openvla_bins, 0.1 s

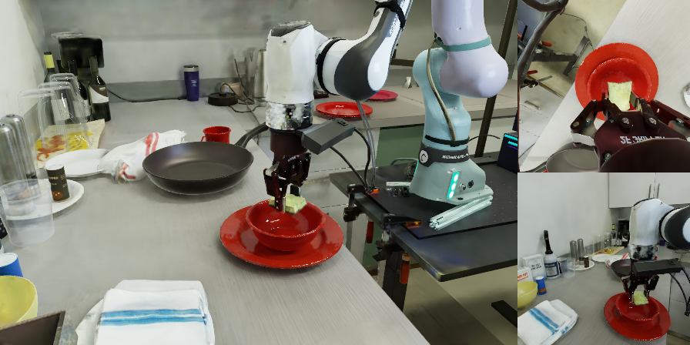R 59 62 813, 1 92 39, -61 32 -73, 47. Camera 465, 0 -92 -39

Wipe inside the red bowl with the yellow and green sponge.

126 136 129 128 128 128 20
